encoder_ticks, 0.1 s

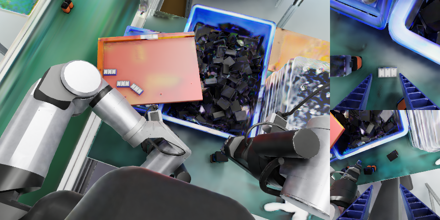R joints -85 -84 54 -140 -102 80 7, 257 -157 261, 16 14 -98, -29 -94 -18, 57. L joints -85 27 -98 -114 52 88 -56, 294 59 34, 38 21 -90, 48 -88 -1, 56. Camera 143 -10 835, 30 10 -95, 30 -95 0
1086,1093,2659,455,886,2960,2130,57,1076,2356,927,754,2644,3048,1416,56

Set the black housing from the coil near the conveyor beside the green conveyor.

1086,1093,2659,455,886,2960,2130,58,1044,2478,975,638,2706,3040,1445,56
